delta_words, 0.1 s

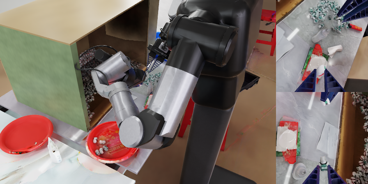R 52 611 945, -49 71 -50, -87 -42 26, 13. L 8 611 834, 34 65 68, 85 -52 8, 13. Camera 747, 0 62 79, 100 0 0

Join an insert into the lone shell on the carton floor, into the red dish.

R left 2 up 1 near 9 ccw 1 tipleft 1 close 13 L right 9 up 2 away 7 cw 2 close 13
